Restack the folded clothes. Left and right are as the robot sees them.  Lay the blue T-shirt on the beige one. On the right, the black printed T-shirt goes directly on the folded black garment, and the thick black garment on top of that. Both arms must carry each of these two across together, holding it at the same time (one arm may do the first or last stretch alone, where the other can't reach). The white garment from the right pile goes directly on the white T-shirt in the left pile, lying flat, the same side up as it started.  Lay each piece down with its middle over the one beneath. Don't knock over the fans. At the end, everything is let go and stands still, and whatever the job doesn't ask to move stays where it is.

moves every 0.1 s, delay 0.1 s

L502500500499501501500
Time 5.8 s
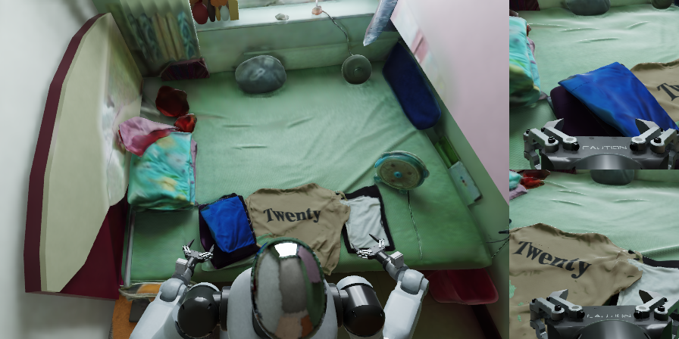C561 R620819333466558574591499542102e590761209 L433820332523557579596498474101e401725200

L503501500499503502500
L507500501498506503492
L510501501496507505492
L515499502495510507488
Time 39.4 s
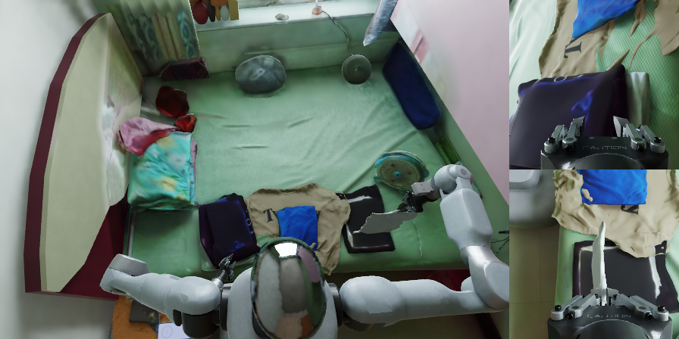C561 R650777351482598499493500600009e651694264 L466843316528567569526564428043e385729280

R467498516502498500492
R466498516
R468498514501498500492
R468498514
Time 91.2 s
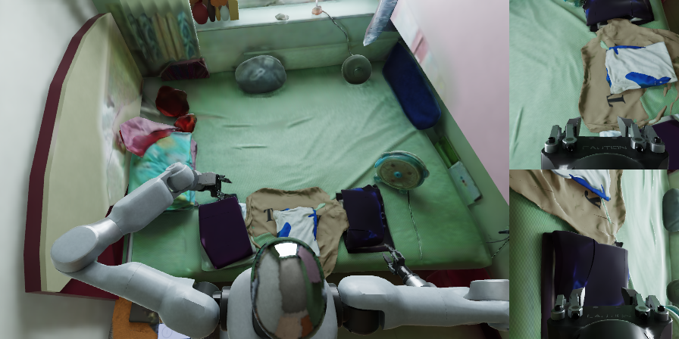C561 R645820320484559579498420559054e650686253 L470762372551583523501527404054e381672285

R469510500487500501490
R471505503491500502493
R471504504491499502489e499493501
R469510499486500501491e499494502
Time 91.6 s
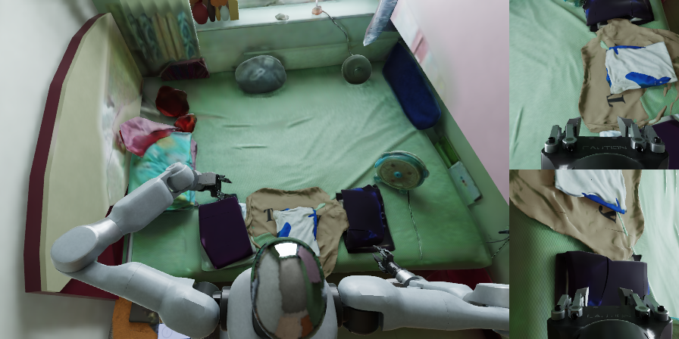C561 R635824320483571568498430572043e650682250 L470762372551583523501527404054e381672285

R471507500490500502494
R470506500490499502489
R469511497486499501490
R471505504491499502493
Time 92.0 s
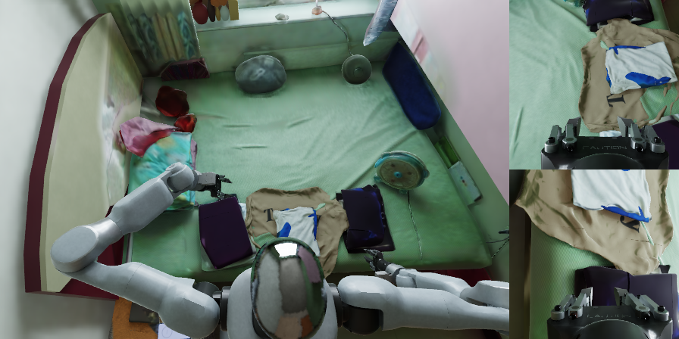C561 R624829317483583553498446584031e650681251 L470762372551583523501527404054e381672285

R471506504491499502489
R468510499487500502491
R470505504491500502494
R472507504491499502491
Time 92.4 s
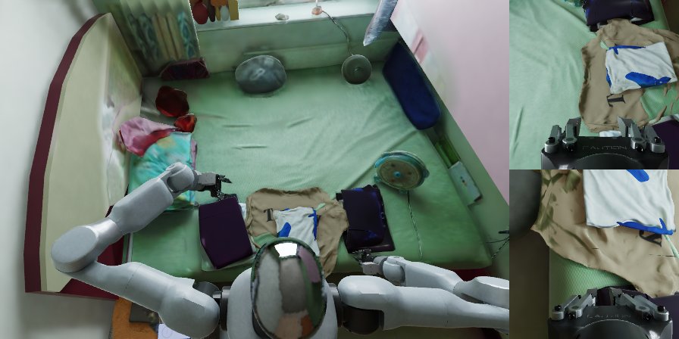C561 R613832317481590538499461592019e650685253 L470762372551583523501527404054e381672285

R469512500488499502492
R474508504492499502495
R477512503495499501500
R476520501494500500500
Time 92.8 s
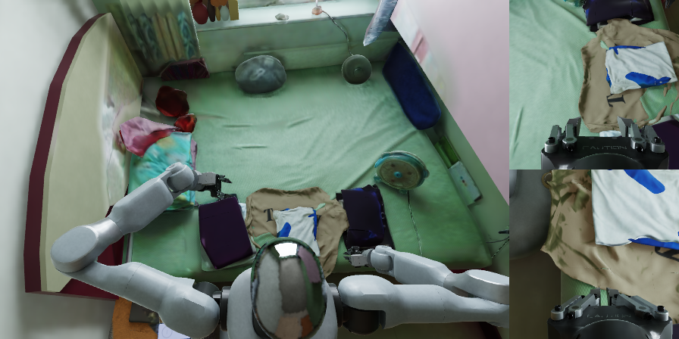C561 R602837316479595525498474596011e651692257 L470762372551583523501527404054e381672285

R479516501496500501500
R485517503
R487522501
R484523497498500500500
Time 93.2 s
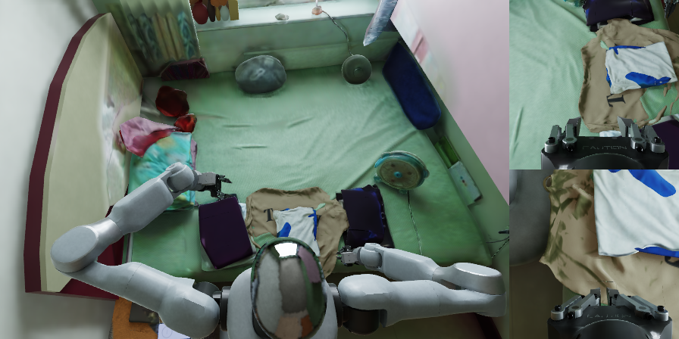C561 R595844317479595522498477597011e650700263 L470762372551583523501527404054e381672285

R493514497
R494511499499500500490
R494513498500500500490e498513501
R492513498e498514501
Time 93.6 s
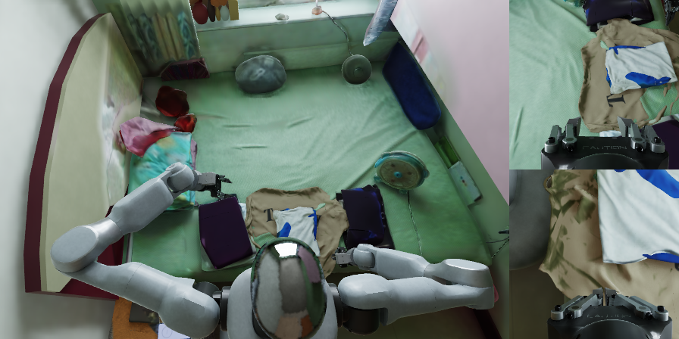C561 R591850317479596520498479598003e649706267 L470762372551583523501527404054e381672285

R495510498
R496508500
R497506501
R497506500
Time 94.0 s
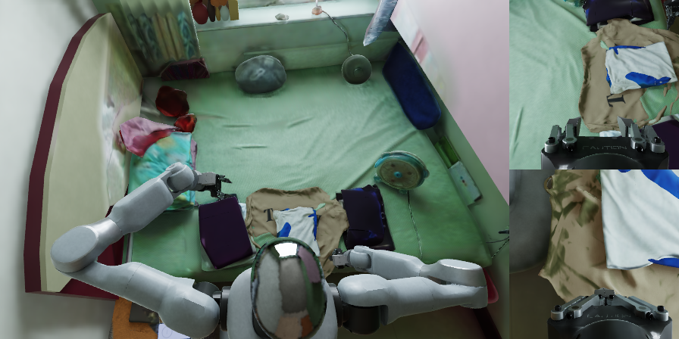C561 R588854316479596520498479598000e648710268 L470762372551583523501527404054e381672285

R497506500
R496506499
R497506499
R498504498
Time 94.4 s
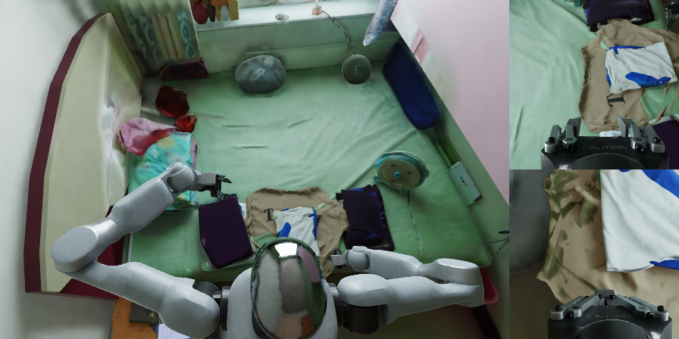C561 R587856317479596521498478598000e648712269 L470762372551583523501527404054e381672285

R500502499
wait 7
R500503499
R500505499
R500506499
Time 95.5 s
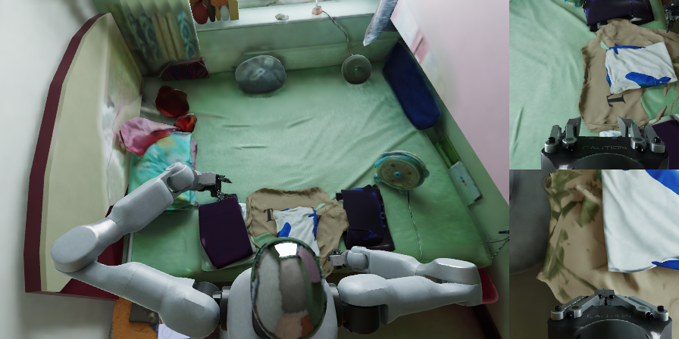C561 R587857316479596521498479598000e647713270 L470762372551583523501527404054e381672285

R500506500
R500507500
R500506500
R500506500
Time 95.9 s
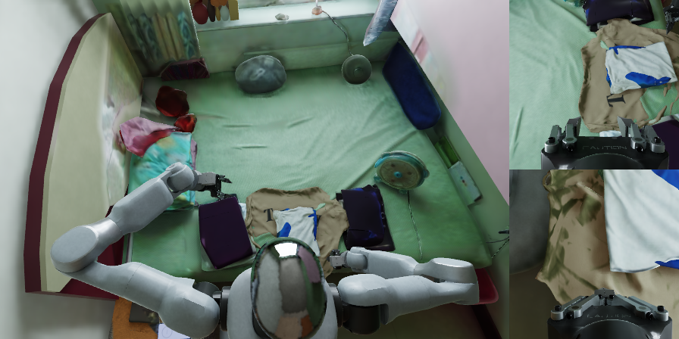C561 R587860316479596520498479598000e647715270 L470762372551583523501527404054e381672285

R500506500
R500506500
R500507500
R500507500
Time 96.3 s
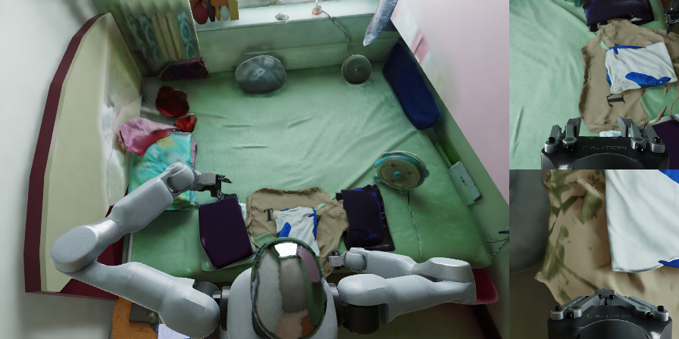C561 R587862316479596521498479598000e646717271 L470762372551583523501527404054e381672285

R500506499
R500506499
R499506499
R500506500
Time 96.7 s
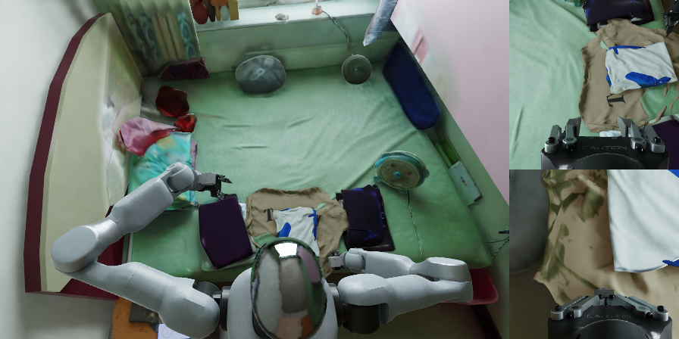C561 R587865316479596521498479598000e646719272 L470762372551583523501527404054e381672285

R500506500
R500507500
R500507499
R500500500
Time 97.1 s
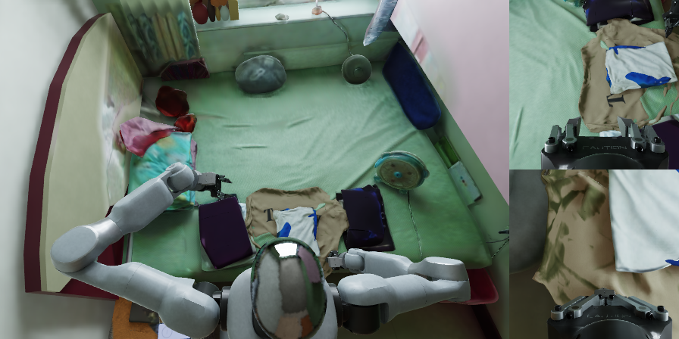C561 R587867316479596521498479598000e645720272 L470762372551583523501527404054e381672285

hold
hold
R500499500
R500498500
R501497500
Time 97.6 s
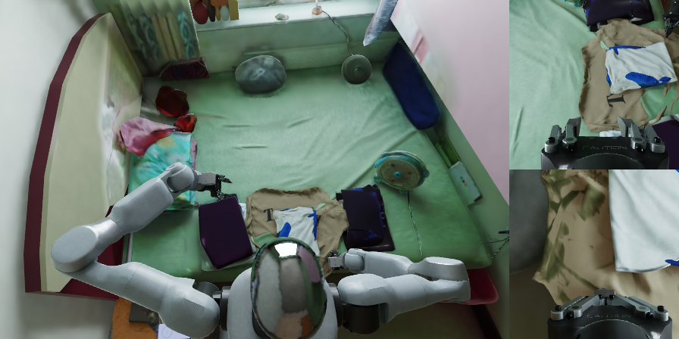C561 R587866316479596521498479598000e645720272 L470762372551583523501527404054e381672285

R501498500
hold
R499500501
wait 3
R499506503
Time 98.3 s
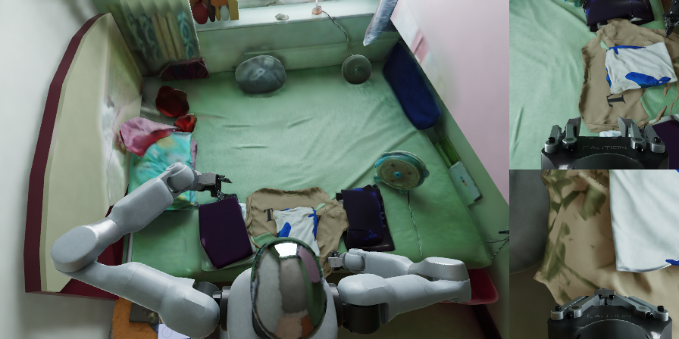C561 R587866316479596520498479598000e645720272 L470762372551583523501527404054e381672285

R499508504
R502507506e498506502
R503507508e498506503
R504508511e497506504
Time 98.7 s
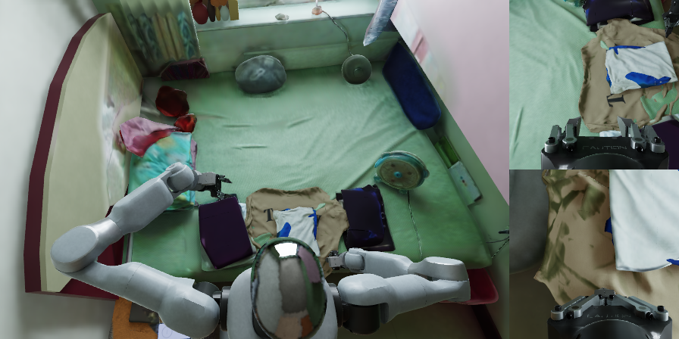C561 R587867316479596520498479598000e645720272 L470762372551583523501527404054e381672285

R505509513e497508504
R507510516e496509505
R508512518e496510506
R508513519e495511506
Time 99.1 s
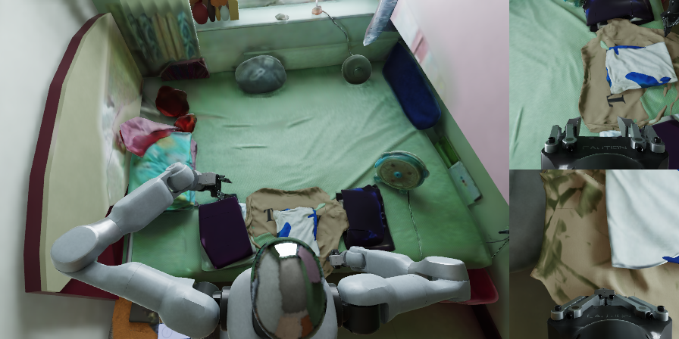C561 R588866318478596519498480598000e645720272 L470762372551583523501527404054e381672285

R509514519e495512506
R510524525e491520510
R513516523502501498500e494513507
R514526528503501499500e491521511
